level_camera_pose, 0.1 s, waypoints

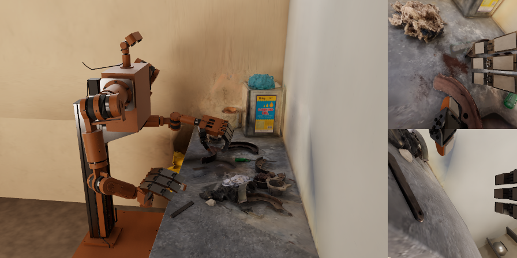R -60 752 1301, 92 39 -10, 10 2 99, 114, tips -129 -30 147, -226 -162 111, -204 -195 108, -175 -220 96. L 122 825 1940, -16 93 34, 87 -3 48, 66, tips -134 54 133, -158 129 129, -134 158 128, -109 182 117. Camera 871, 0 34 94, 100 0 0
R485688575592539490510502599114t500500500i500500500m500500500r500500500 L530706735484593534587497548066t500500500i500500500m500500500r500500500

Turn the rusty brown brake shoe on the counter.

R485689576592539490510502599114i501501501 L530707735484593534587497549056t500502498i509492500m509491500r508491500
